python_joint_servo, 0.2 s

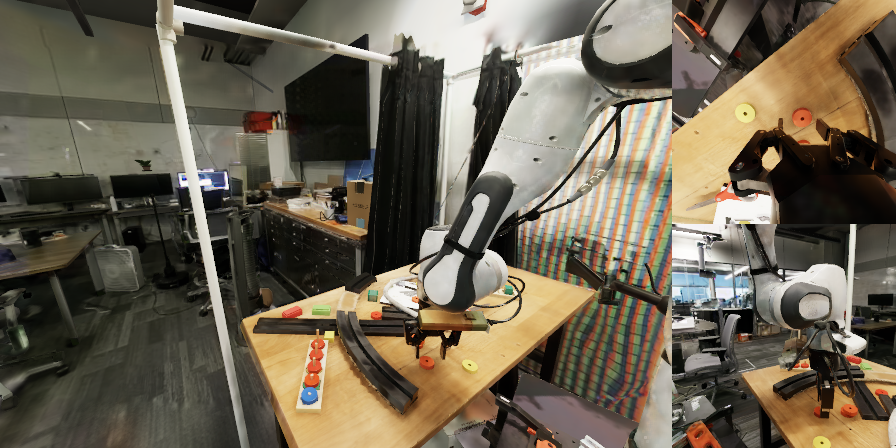R joints -12 6 1 -158 0 166 35, 384 -71 28, 1 0 -100, 72 70 1, 59. Camera 128 480 524, 72 -65 -24, -68 -73 -3
arm.servo_j([-0.205, 0.110, 0.020, -2.764, 0.001, 2.905, 0.615])
arm.gripper.move(0.059)

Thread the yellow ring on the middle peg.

arm.servo_j([-0.259, -0.020, -0.005, -2.868, 0.010, 2.873, 0.523])
arm.gripper.move(0.058)
